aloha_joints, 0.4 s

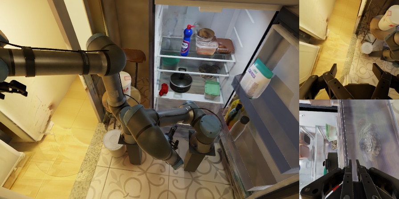R joints 40 -150 -142 -55 68 264, 175 -72 216, 88 -44 -21, -19 9 -98, 12. L joints 45 -92 -62 -128 75 120, -150 662 848, 32 5 -95, 27 -96 4, 88. Camera -538 38 1384, 64 9 -77, 14 -99 0
[0.784, -1.603, -1.084, -2.232, 1.305, 2.094, 1.00, 0.701, -2.623, -2.471, -0.965, 1.180, 4.612, 0.13]

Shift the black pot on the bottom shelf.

[0.784, -1.603, -1.084, -2.232, 1.305, 2.094, 1.00, 0.708, -2.618, -2.472, -0.972, 1.185, 4.614, 0.41]
